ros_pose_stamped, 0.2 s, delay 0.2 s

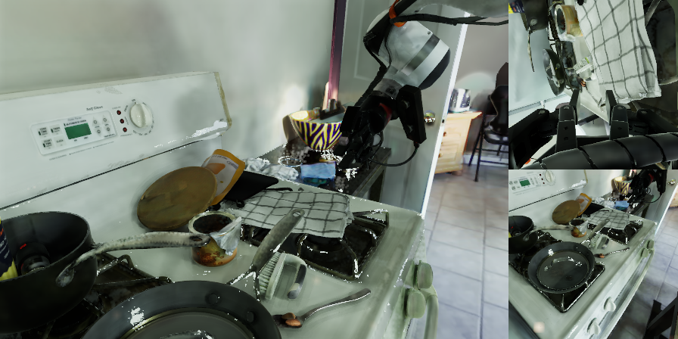R 539 -143 136, 19 85 -50, -20 -47 -86, 33. Camera 350 533 373, 47 -80 -36, -86 -51 0
pose: {position: {x: 0.5387, y: -0.1428, z: 0.1357}, orientation: {x: -0.855, y: 0.135, z: -0.031, w: 0.499}}
gripper: {position: 0.0333}

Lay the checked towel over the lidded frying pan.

pose: {position: {x: 0.5699, y: -0.1764, z: 0.0671}, orientation: {x: -0.857, y: 0.020, z: -0.015, w: 0.514}}
gripper: {position: 0.0340}
